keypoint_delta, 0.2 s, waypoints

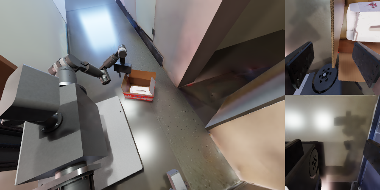R 163 713 -142, 0 100 0, 37 0 -93, 86. L -201 813 678, -12 98 -15, 98 10 -16, 53. Camera 1072, -1 87 50, 100 1 0

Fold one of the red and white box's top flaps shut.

R500500500 L501514500495500501504501499
